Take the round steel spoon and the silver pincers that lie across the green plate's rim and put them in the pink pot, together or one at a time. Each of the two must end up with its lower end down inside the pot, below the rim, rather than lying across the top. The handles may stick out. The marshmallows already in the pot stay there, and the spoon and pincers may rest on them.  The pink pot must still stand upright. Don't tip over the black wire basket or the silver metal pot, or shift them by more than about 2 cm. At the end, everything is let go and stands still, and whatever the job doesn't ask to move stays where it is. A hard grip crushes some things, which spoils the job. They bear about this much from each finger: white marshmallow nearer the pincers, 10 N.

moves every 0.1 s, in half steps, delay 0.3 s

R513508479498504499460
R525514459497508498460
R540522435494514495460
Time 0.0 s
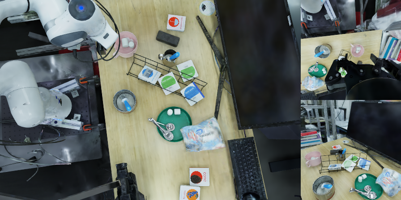C581 R454733350499598518497482598088e355634282

R553528417493516492462
R558530411492516491473
R559530409492516491483
R557530408490516490493
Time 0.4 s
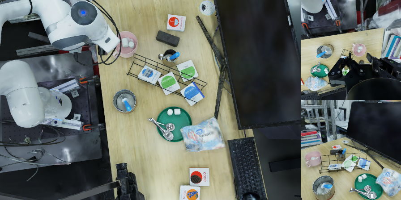C581 R456735345500599517501483599059e355634282

R557530408490514490500
R541522434492510494500
R541520434492510494500
R547522430492510494500
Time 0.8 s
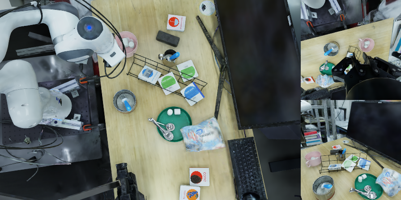C581 R464739333505599513510487599036e356633285

R553526417492512491500
R543520435492510494500
R543522432492510494500
R545524429492510494500
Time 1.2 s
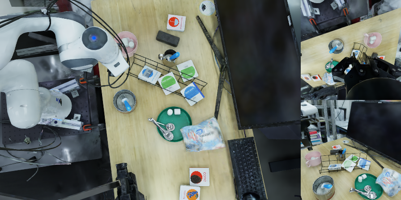C581 R470742324508599509516489598036e358632288

R553526417492514491500
R541522434492510494500
R543524432492512494500
R545524429492512494500
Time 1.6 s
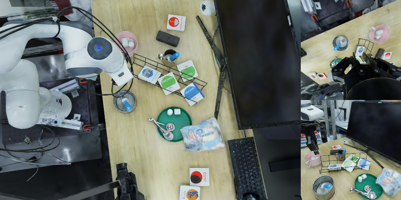C581 R476746315511599506522492597036e362631290

R553526417492514494500
R541520434494512495500
R544522433494514495500
R551520431492514494500
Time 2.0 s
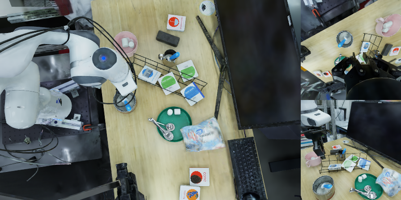C581 R481749305515599502528494596036e368630292

R558522421490516493500
R548516438494514495500
R551524438492516494500
R555530436490520493500
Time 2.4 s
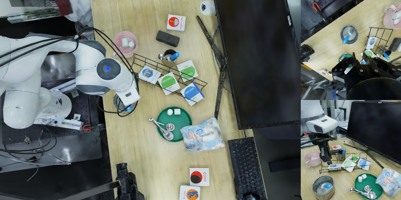C581 R486753295517598498534496594036e374628293

R559538427489524492500
R558552428492520494500
R557564433495514496500
R555570439497508498500
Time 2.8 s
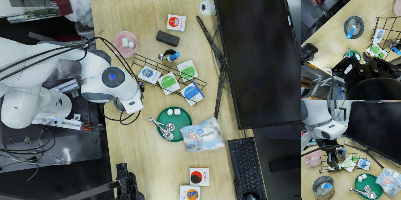C581 R492756286520598493541498591036e383628293

R551580448
R548586456
R542588464
R536568472
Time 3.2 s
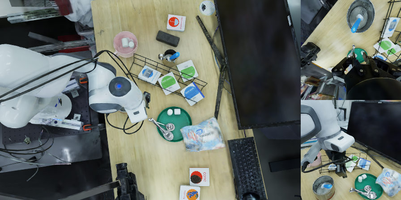C581 R497765275522597488547500588036e396628290

R532560476
R529550481
R526544485
R522540487
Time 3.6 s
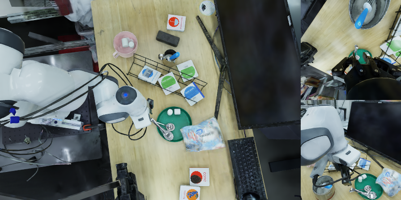C581 R500777271521597488548501588036e410632284

R522534491
R521528495
R521522495
R518520496
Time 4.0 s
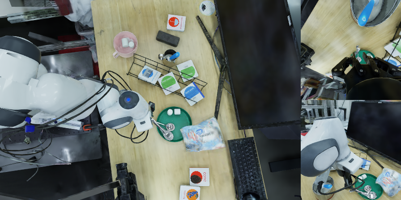C581 R502783269521597488548500588036e418635280

R518518493
R518520493
R516514495
R515508496
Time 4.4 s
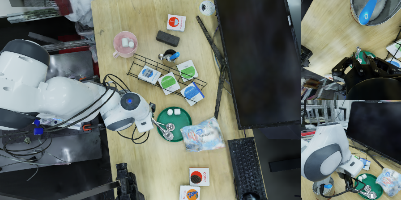C581 R502787268521597488548500588036e422637279

R514502498
R514500498
R512498497
R512498497
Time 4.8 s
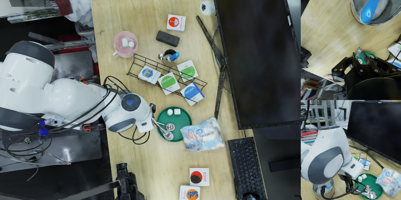C581 R503789268521597488548500588036e424638279

R510498497
R507500498
R506500499
R503502500
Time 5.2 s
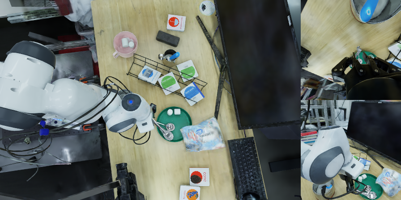C581 R504789268521597488548500588036e425638279

hold
hold
hold
hold
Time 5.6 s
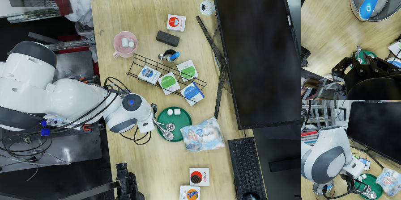C581 R505789267522597488548500588036e425638279

hold
R500526503
R504556505
R504568508
R505570506
R509554504
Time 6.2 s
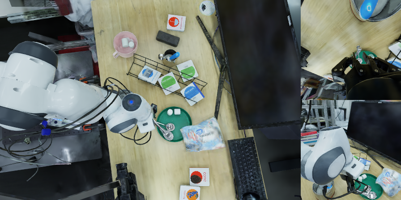C581 R504790267522597488548500588036e427639279

R510538500
R508522499
R507512498
R504506498
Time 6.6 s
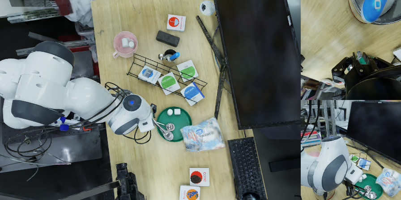C581 R504799269522597488548500588036e435644282

R504502498
hold
R502500501
R500500500500500500464
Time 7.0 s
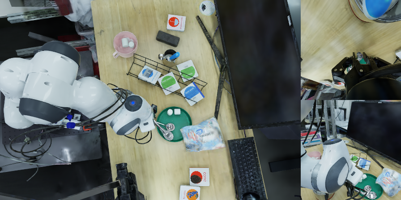C581 R505801268522597488548500588036e437646283

R500502500500500500464
R500502500500500500468
R500502500500500500479
R500500500500500500483
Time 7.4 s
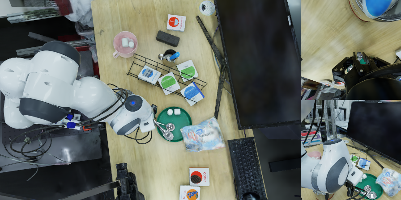C581 R505801268522597488548500588027e438647283

R500500500500500500484
R500500500500500500484
hold
hold
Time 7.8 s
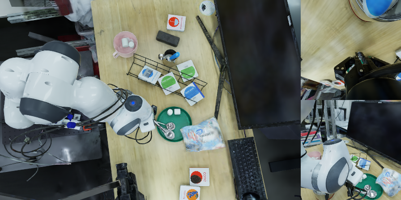C581 R505801268522597488548500588017e437646283

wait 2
R500482500
R500462500
R500434500
R496408495
R491388488
R479380487
R470408490
R463440493496498505490
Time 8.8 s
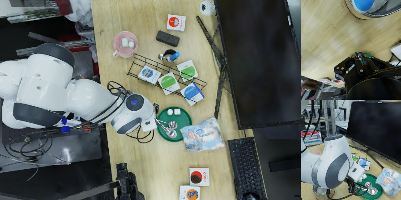C581 R508796270523597489548498587017e433644280

R462468494497498508490
R464484496497500508490
R469490495498500506490
R472488494
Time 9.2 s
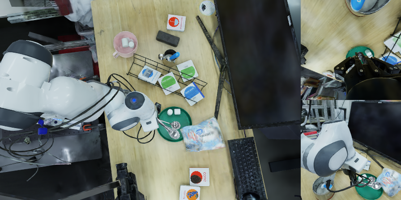C581 R509784269525596489549498587017e423637279

R479488495
R486488495
R492490497
R497496500
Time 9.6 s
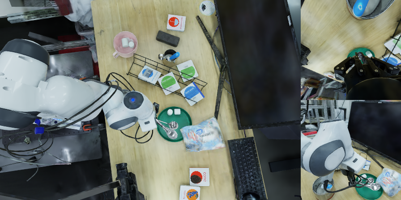C581 R506784269522597488549499587017e421636279

R500500500
hold
R504504501
R504504501
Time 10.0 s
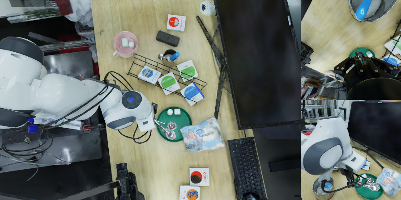C581 R505782268522597487549500587017e419635280

R504504501
R504504501
R504504501
R504504501
R504504501
R497476515502500504490
R490448530505500506490
R477414555506498509490
R462386572503498510490
R445380589502498511490
R429384600500498510490
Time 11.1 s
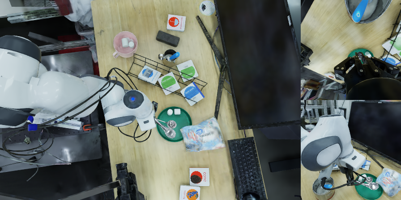C581 R505780271519598490549499587017e416634282

R428410598502498511490
R431434591505498514490
R437452583507500518490
R457470552506500512490
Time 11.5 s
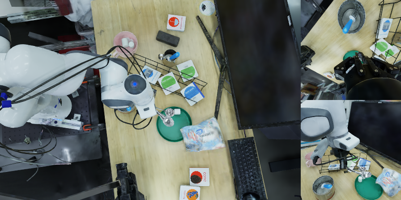C581 R500766285513599494549499587017e402629290

R463478554505500511490
R464482563506500509490
R460482578506500512490
R471482563504500508490
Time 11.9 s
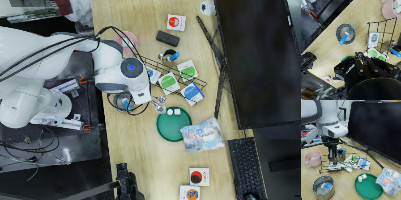C581 R492759298505600497548500587017e391628295

R471478566504502508490
R469478569504504508490
R464478580505506511490
R474478563502506507490
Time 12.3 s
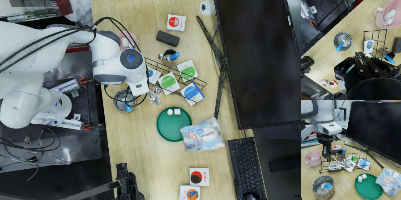C581 R486759308499600500546500589017e389628297

R471478566502506507490
R471478570504506508490
R465478581505506511490
R474480563504506508490
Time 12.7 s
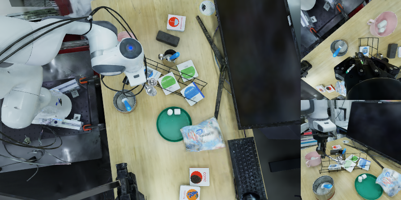C581 R482758319494600503546500589017e387628298

R473480567504506508490
R471480570504506508490
R465480581505506511490
R474482565501506508490
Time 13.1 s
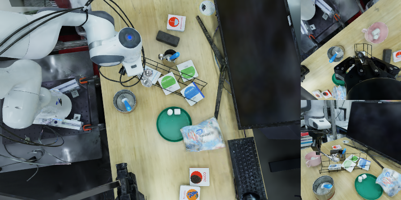C581 R477757328490599505546500589017e386628298

R473482567503506510490
R472482571505506511490
R468484584506506512490
R477488568503506510490
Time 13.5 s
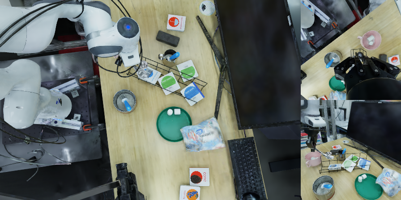C581 R472755338486599508546499589017e385628299

R475488571502506511490
R474488575503508512490
R469488586505508514490
R479490569505506511490
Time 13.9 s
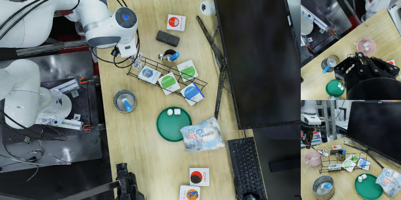C581 R466753350481598511545499589017e385628299

R477496572503506512490
R474500575503506512490
R478502571503506512490
R474514575501506508490
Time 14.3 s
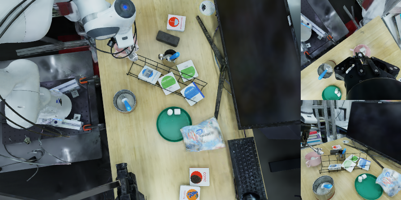C581 R461752360477596513546499589017e387628300

R475524578500508507490
R481524566499508504490
R489544562499508502490
R497562555500508500490
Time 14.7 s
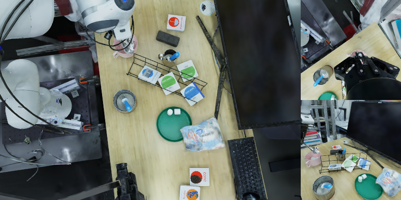C581 R456753369472595515545499589017e391629301

R502556541500508500490
R508568526498506499490
R516570512497506498490
R521572505497506498490
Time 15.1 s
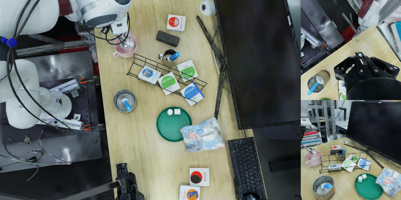C581 R453757377471594515546500589017e395630303

R516556502495504496490
R516550499495504496490
R517542497496504495490
R517538497496504495490
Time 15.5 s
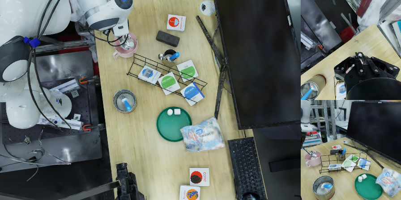C581 R452767380469594517547499588017e405632304

R517536497495504494490
R516534495495504494490
R514532495495504494490
R514530495495504494490
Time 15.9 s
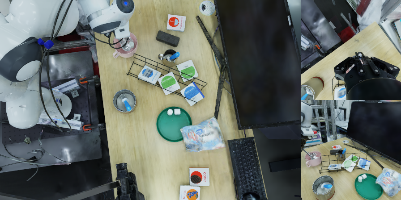C581 R453773380469593517547499588017e411634305

R514530495494504495490
R514528495494504495490
R514522495495504494490
R512516497495504494490
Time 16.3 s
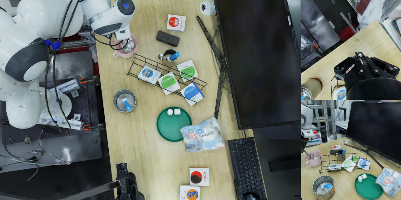C581 R453776380469593517547499588017e414635306

R512510497495504494490
R514508495495502494490
R514508495495502494490
R514508495495504494490
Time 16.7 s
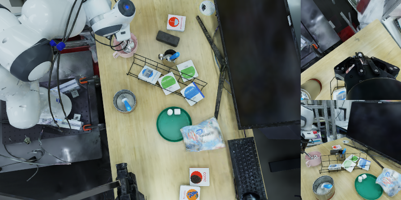C581 R453778380469593517547499588017e416636306

R510506497496504495490
R506506499
R503504500
hold
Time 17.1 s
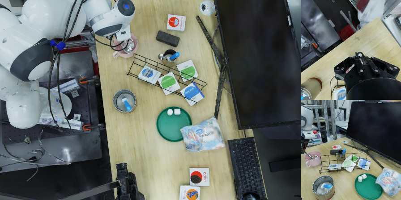C581 R454778380471594516548500588017e416636306

hold
hold
hold
hold
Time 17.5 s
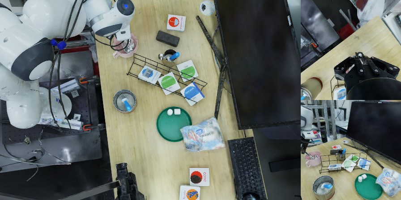C581 R455779380472595516549500587017e416636306

R498500499500500500524
R498500499500500500524
R498500499500500500524
R498500499500500500514
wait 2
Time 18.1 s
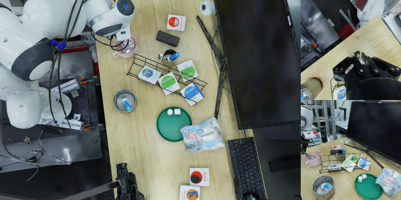C581 R455779380472595516549500587031e416636306

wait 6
R506476495
R513456492
R520426480
R525402466
R526384455
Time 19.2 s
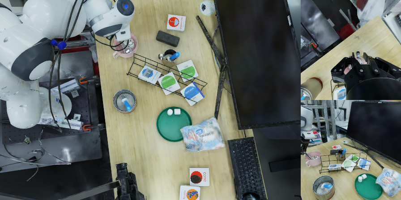C581 R455779379472595516549500587041e415635306

R526376447
R516404462
R504436478504496505500
R493466492504496505500
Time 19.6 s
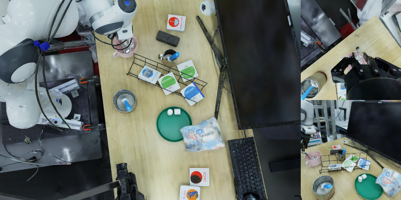C581 R459768375473595515549500587041e408632304

R490482500504496508500
R492488501504498508500
R492490501505498506500
R496490502505498506500
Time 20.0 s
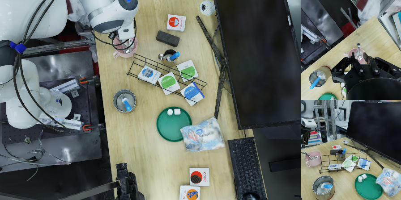C581 R461760371475596514549500587041e400630302

R499490502
R502490501
R502494501
hold
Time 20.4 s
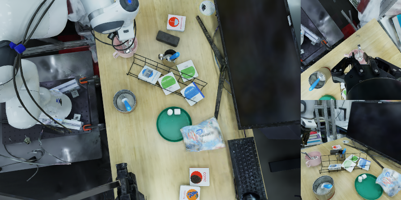C581 R460759371472595515549500587041e399630302

hold
hold
hold
hold
